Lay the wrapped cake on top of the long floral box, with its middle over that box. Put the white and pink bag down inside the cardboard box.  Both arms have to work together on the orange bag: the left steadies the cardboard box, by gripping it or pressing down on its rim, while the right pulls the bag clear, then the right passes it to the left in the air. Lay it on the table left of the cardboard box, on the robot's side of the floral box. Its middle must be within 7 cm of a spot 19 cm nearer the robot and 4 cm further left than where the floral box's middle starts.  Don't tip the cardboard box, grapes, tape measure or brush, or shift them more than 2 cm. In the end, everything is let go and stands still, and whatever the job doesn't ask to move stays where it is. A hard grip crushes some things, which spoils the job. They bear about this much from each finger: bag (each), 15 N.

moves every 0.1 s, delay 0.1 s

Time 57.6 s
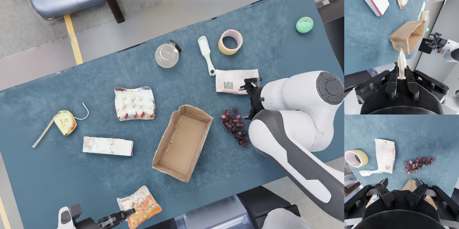C586 R559700271479598503515507401084e599574175 L469687183580555525541420544014e487571111

R497514533503509493500 L454522495514514499500
R497514532503508493500 L454526495514514498500
R497515532502508493500 L455529494514514498500
R496515531503509493500e458519517 L455532494514514498500
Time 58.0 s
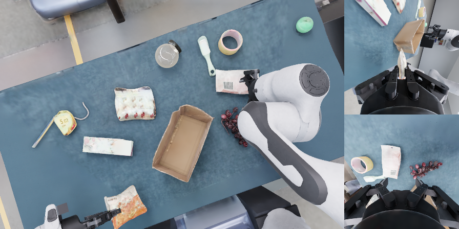C586 R561704278488599507512509401084e589578179 L457693182581554522548417529014e475573122

R496516530503509494500e458520516 L463539494512512497500
R496518529503508495500 L471545496510510497500
R497519527503508495500 L478550496508508497500
R497514521502507496500 L485540497506506497500
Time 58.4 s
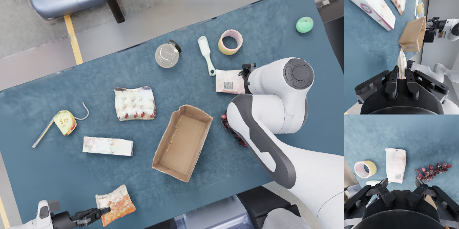C586 R561709285495599510509510401084e580582183 L447703181583553519550415516014e464577132

R497514518502506497500 L489541499504504498500
R495513515501506499500 L492538501504503498500
R494513513501506500500 L494537503504502499500
R494513512501506501500 L496535504505501498500
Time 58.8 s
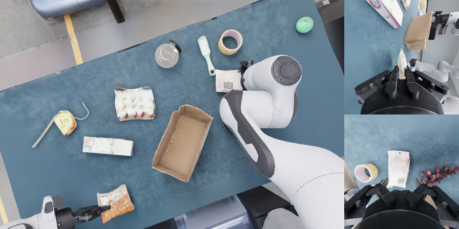C586 R562714289500599511508511401084e573586187 L445713179584552516550415514014e455583139

R495511511501506501500 L497531505505500498500
R496512510501505501500 L497526506505499498500
R496511509501505502500 L497521507505499498500
R496511508501505502500 L496517508505499498500
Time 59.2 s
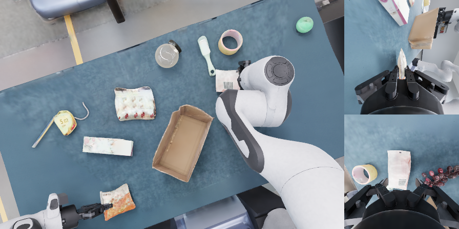C586 R562718290502599512507512401084e570589188 L445721178584552514550415513014e451586143

R496510508501504503500 L496515508505499498500
R496510508501504503500 L496514508506499499500
R495509508501504503500 L497515507506498499500
R496508508500503503500 L498515507506498498500
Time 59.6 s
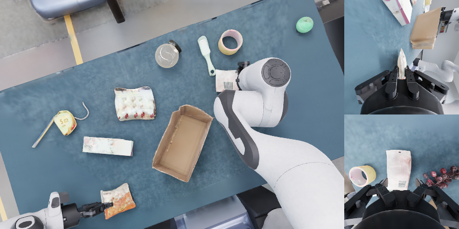C586 R562722290502599512505512401084e568591190 L445723178584552514550415513014e450588145

R495505508500503503500 L498513507505498498500
R495503508501502503500 L498511507505499498500
R495500508501502503500 L498509507505499498500
R495499507501502503500 L497508507505499499500
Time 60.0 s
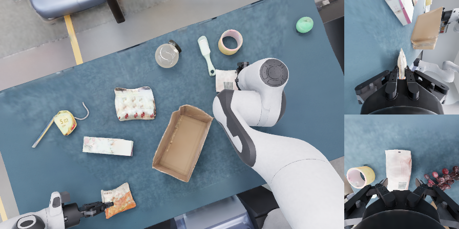C586 R562723291503599512505512401084e568592191 L445724178584552514550415513014e449589145

R495499506500502503500 L498507507505499499500
R495499506500502503500 L498507506505499498500
R496499506500502502500 L498507505505499498500
R498500504 L498506503503499499500
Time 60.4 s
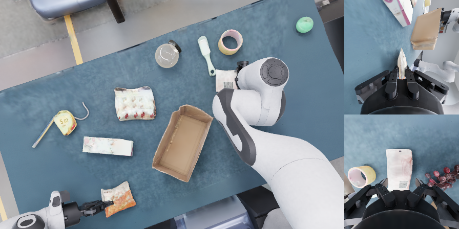C586 R561723292501599513504513401084e568592191 L445725179585551516550414511014e448589146

L499504502
hold
R499501498
R499500498 L500497501
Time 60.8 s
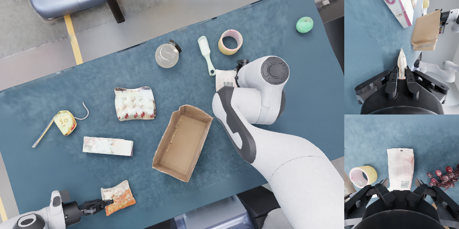C586 R561723293501599513503513401084e568593192 L444727180585550517549413510014e446591146

R499499498 L500497500
L501497499
L501497499
L501497499
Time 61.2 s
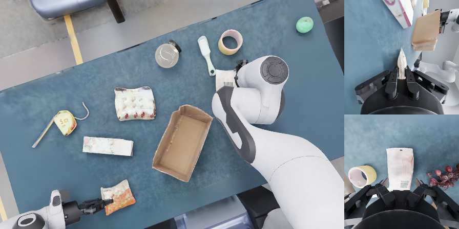C586 R560724292501599512503512401084e568593192 L444727180585550517549413510014e446591146

L501497499
L501497499
L501497499
L501497499
L501497499
L501498499
L502498499
L502499498
L502500498
hold
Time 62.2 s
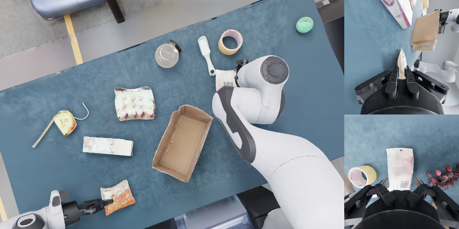C586 R561724292501599512503512401084e568593192 L444726180585550518549413509014e446591146

hold
hold
hold
hold
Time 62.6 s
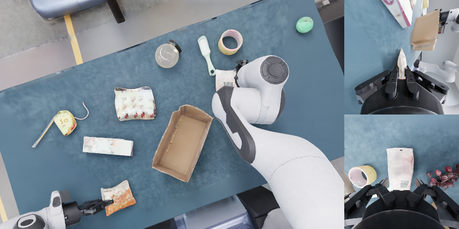C586 R560723292501599512503512401084e567593192 L444726180585550518549413510014e446591146

hold
hold
hold
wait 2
R500509500 L499501500500500499528
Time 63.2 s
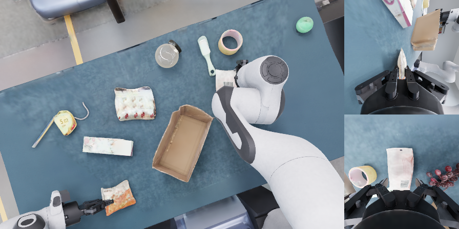C586 R560723292501599512502512401084e567593192 L444726180585550517549414510014e447591146

R500518501 L499503500500500499528
R499526502 L486501497500500499528
R500534503 L472499495500500499516
R502534506 L460491493
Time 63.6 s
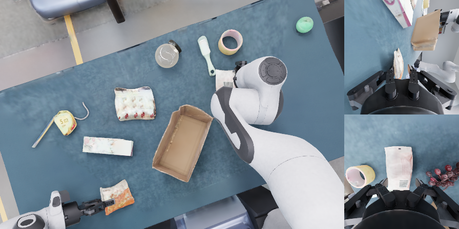C586 R559725291500599511502511401084e567594192 L443726180584551518550414510040e446591146

R503531508 L454484491
R503523510 L463486492
R501517512502498501500 L475478493500501497500
R501515511502498501500e490515509 L487469494500502497500
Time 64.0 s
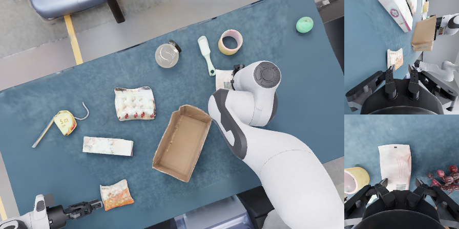C586 R560732290501599511500511401084e565596195 L433722178583552519551415511042e446590144

R501515510502498501500e489515508 L494462495500502497500
R502516509502497500500 L496464496
R503516508502497498500 L496464495
R503515508501497498500 L496467494
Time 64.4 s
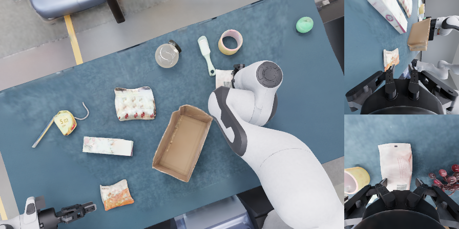C586 R559732291499599511500511401084e565597195 L430713179584550519549414510042e448588141

R502515507501497498500 L498471493
R502515507501497498500 L498476492
R503515507501497498500 L499480492
R503515506501498498500 L500483492
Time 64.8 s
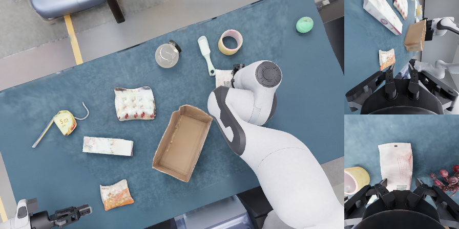C586 R559733291499599511500511401084e564598196 L430705179584551519550414510042e451584138

R503515506501498498500 L500486492
R503515505501498499500 L500487492
R503515505501498499500 L500487492
R503515505501497498500e487514504 L500489491
